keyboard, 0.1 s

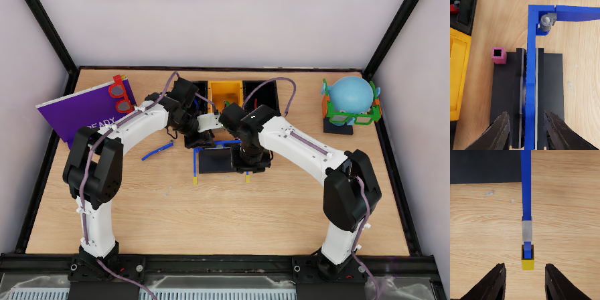R 74 836 416, -2 100 3, 100 2 5, 31. L -31 851 522, 59 81 4, 9 -1 -100, 27. Camera 964, 1 87 50, 100 -1 0

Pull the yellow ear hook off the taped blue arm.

R> x1
